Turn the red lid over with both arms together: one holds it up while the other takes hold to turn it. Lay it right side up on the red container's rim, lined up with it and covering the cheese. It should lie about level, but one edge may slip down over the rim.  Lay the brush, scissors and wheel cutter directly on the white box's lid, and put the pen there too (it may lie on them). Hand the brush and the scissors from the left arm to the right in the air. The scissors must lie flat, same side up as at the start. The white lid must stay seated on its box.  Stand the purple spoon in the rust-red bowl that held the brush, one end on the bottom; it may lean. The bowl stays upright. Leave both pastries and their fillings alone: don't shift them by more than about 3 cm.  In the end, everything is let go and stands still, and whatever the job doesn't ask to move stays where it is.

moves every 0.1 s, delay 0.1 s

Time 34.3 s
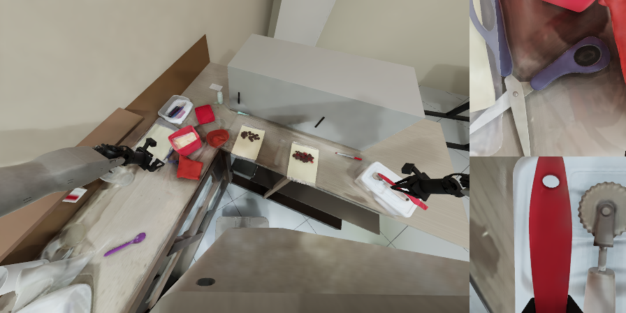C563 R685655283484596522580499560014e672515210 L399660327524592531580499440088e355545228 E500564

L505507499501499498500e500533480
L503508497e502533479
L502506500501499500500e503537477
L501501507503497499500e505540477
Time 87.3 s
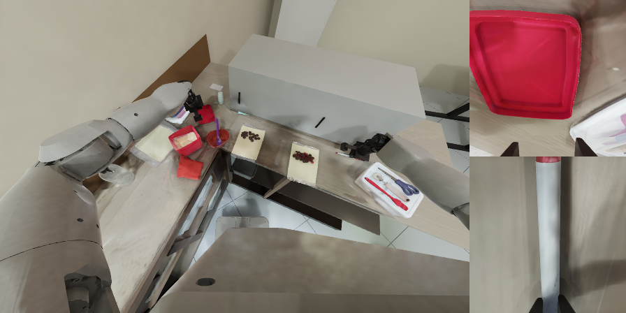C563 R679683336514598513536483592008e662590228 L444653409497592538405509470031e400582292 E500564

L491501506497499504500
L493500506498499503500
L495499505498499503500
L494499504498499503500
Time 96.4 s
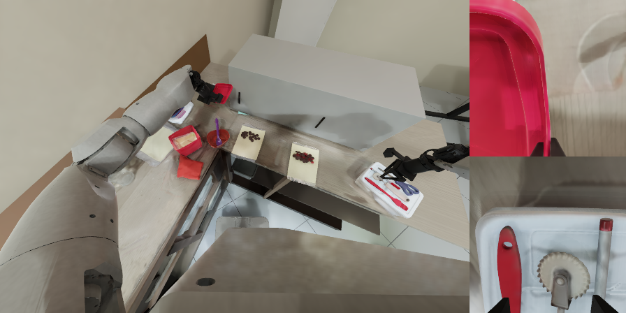C563 R680655300489599506580505560044e675534212 L476641410535588534454547425004e409589294 E500564

R465486510507500507500 L523499478510496495497
R463488509507500508500 L523500477511497496497
R464488508507500508500 L522501477511498496497
R464488509507500508500 L522502476512499497497
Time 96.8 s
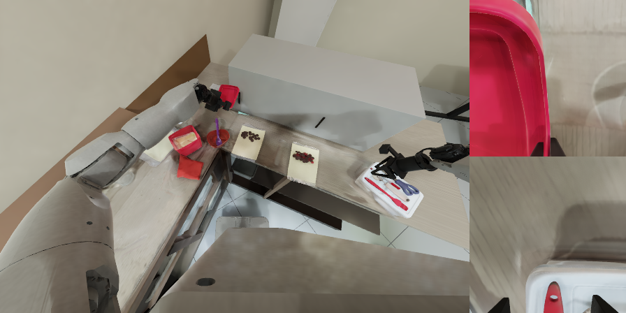C563 R666651304478596516579508560044e675531210 L486641401539579548461561431004e403594286 E500564

R464487509507500508500 L521503476512499498497
R463487510507500508500 L520504475513499499497
R463488509507500509500 L520505475514500499497e494517478
R463488509507500509500 L521506474513500500497e496517479
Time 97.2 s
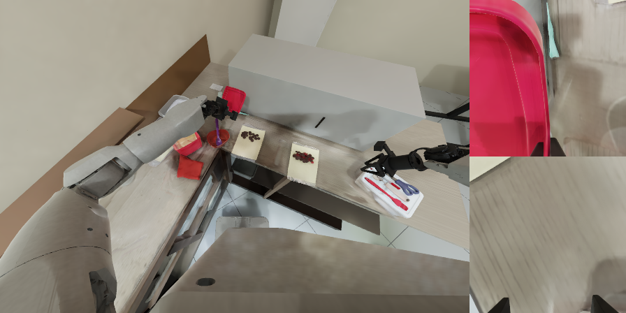C563 R652647308468591525578511561044e674530209 L495642393541566563463575445004e400600279 E500564

R464489509507500508500 L522511471512500500497
R463488509507500508500 L522505474513499499497
R463488509507500508500 L521502476514499499497
R463489508507500508500 L522504476514500499497
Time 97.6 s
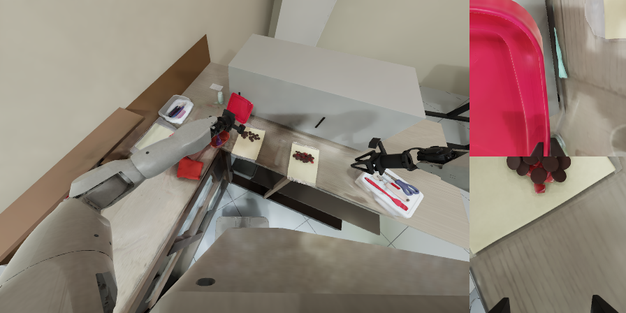C563 R639644311459585534577513562044e675530209 L503646382541554574464584459004e399607272 E500564

R462489508507500509500 L523504476514500500497
R461489508507500509500 L523504475513500500497
R462489508507500509500 L526504473513500499497
R461489508507500509500 L526504473514500498497
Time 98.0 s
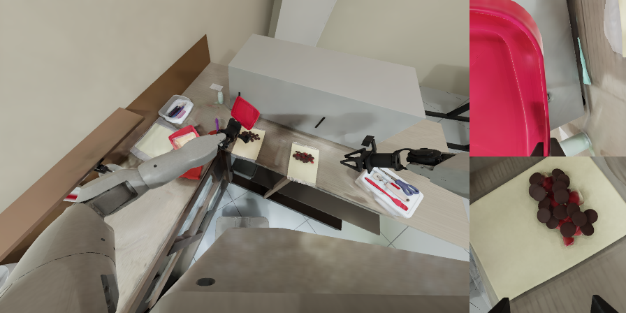C563 R624640315450575543576515563044e675533209 L511647374541537583464590477004e401612267 E500564

R462490508506500509500 L525504475514500499497
R462490508506500509500 L525505475513500499497
R461489508507500509500 L523503477512500499497
R461489508507500509500 L521502480512500499497
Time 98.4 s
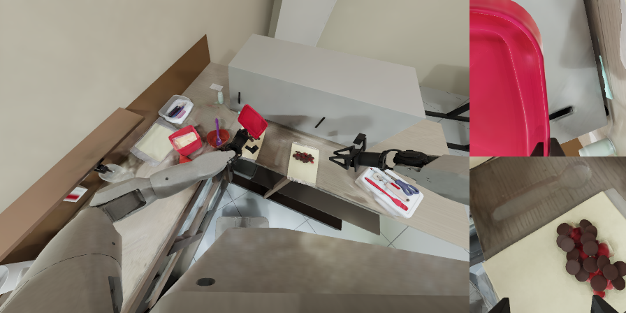C563 R610637318442565549574517564044e675539209 L521649364542520589466594495004e405619262 E500564

R461489507507500509500 L515501485509499499497e514517485
R461489508507501509500 L509501490506499499497e512516484
R461489507506500509500 L504500494
R460489507506500509500 L501501497
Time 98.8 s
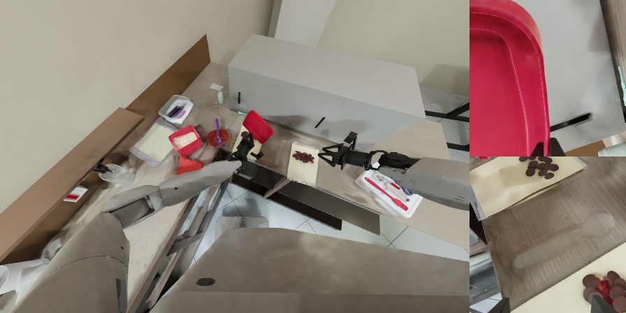C563 R596634322436553555573519566044e675547211 L526652358542512590467594503004e409624258 E500564

R461489508507500509500 L498496502
R461488508507500509500 L497493504e503504493
R461488508507500509500 L498494503e504505491
R463488508507500508500 L501497500
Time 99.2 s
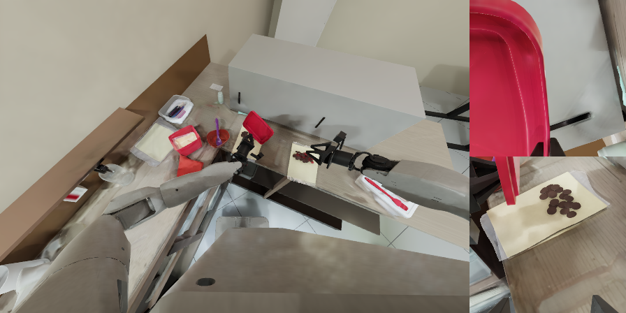C563 R582631325431540560571522567044e674557213 L524648361540509591467594505004e409625256 E500564

R475491506505500506500 L504505494
R480492505503500505500 L502502497
R481492505503500504500 L499497502
R483491505504500504500 L498495503e504505491
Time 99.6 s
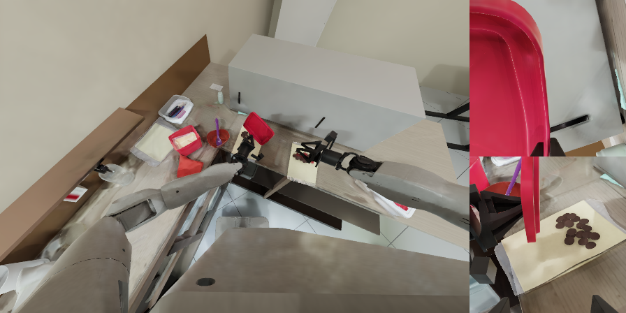C563 R574630327429533562570523568044e673566215 L525652358542512590467594503004e410626255 E500564

R484491504504500504500 L499497501e505506490
R487493503503500503500 L500497500
R490495503e496513499 L502503496
R491495502502500502500e496512499
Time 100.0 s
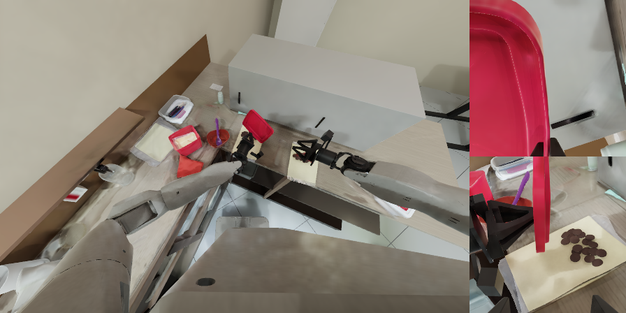C563 R569626329428526564569522569044e671570216 L525651359542511590466594504004e411628253 E500564

R491498500 L499497502
R490504495499499502500 L499496502
R491499499 L500497501e504504493
R494497500 Le504504493
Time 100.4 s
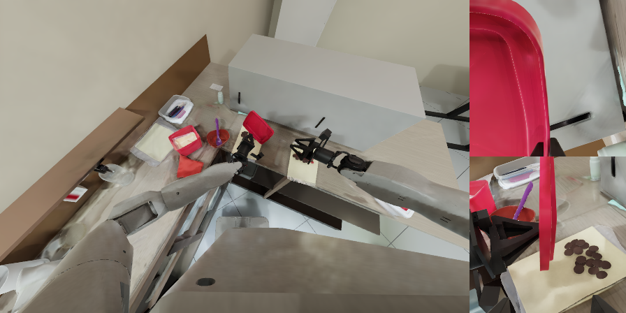C563 R566626329427524564568523569044e670574216 L525650359541511590466594504004e411628253 E500564

R497497500
R499498500 L501501498
L499497501
L499497501
